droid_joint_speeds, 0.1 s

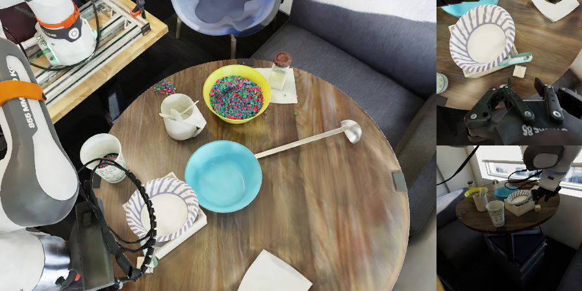R joints -38 47 6 -64 24 109 80, 688 -338 79, 23 38 -90, 85 -53 -1, 54. Camera 890 -287 786, -30 34 -89, 75 67 0

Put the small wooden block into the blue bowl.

[0.05, 0.08, 0.01, -0.04, 0.01, 0.13, -0.01, 0.39]
